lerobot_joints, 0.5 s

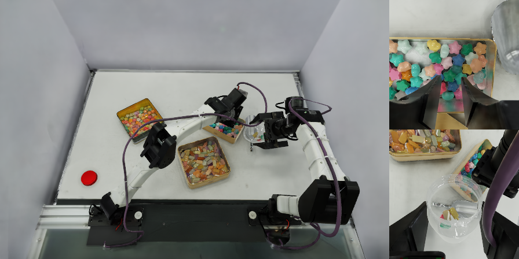R joints -4 74 64 -60 -19 78, 274 -233 173, 35 31 -88, 90 14 40, 73. L joints -51 146 137 -46 -10 -18, 394 -152 70, 50 -33 -80, -51 -86 3, 27. Camera -175 10 943, 52 -1 -86, 0 -100 1
{"right_j1.pos": -3.9, "right_j2.pos": 73.8, "right_j3.pos": 63.8, "right_j4.pos": -59.8, "right_j5.pos": -19.1, "right_j6.pos": 78.0, "right_grip.pos": 84, "left_j1.pos": -51.1, "left_j2.pos": 145.7, "left_j3.pos": 137.3, "left_j4.pos": -46.2, "left_j5.pos": -10.2, "left_j6.pos": -18.0, "left_grip.pos": 32}

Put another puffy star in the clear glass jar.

{"right_j1.pos": -3.9, "right_j2.pos": 73.8, "right_j3.pos": 63.8, "right_j4.pos": -59.8, "right_j5.pos": -19.1, "right_j6.pos": 78.0, "right_grip.pos": 37, "left_j1.pos": -51.2, "left_j2.pos": 145.2, "left_j3.pos": 135.6, "left_j4.pos": -45.6, "left_j5.pos": -10.5, "left_j6.pos": -18.0, "left_grip.pos": 31}
